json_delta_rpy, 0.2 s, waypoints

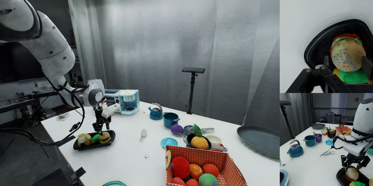R 453 216 78, 2 1 -100, -96 -29 -2, 60. Camera 144 -400 515, 71 65 -29, 66 -75 -7

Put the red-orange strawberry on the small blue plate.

{"arm": {"position": {"x": -8.2, "y": -5.6, "z": 14.8}, "rotation": {"roll": -0.4, "pitch": 1.2, "yaw": 0.5}}}
